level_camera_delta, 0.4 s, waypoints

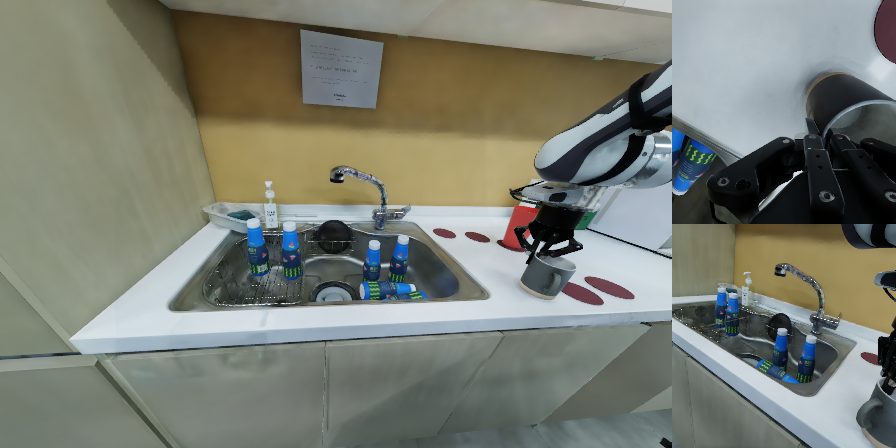R 565 295 433, -3 100 -3, 64 -1 -77, 6. Camera 379, 2 43 90, 100 -5 0

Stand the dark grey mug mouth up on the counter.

R499501498500500500499
